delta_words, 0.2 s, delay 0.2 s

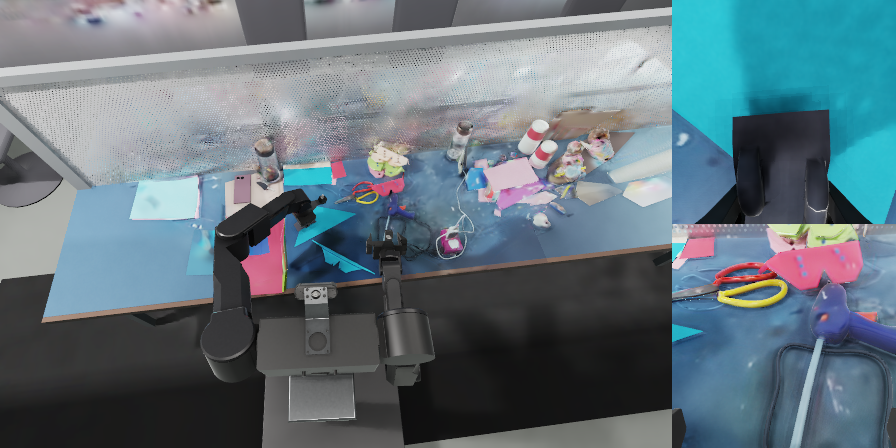R 160 1231 622, -3 35 94, 100 -1 3, 99. L -150 1283 715, 0 100 2, 54 1 -84, 38. Camera 1314, -2 88 48, 100 2 0

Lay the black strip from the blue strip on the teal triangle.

R close 1 L right 7 down 13 near 6 tipnear 1 close 3
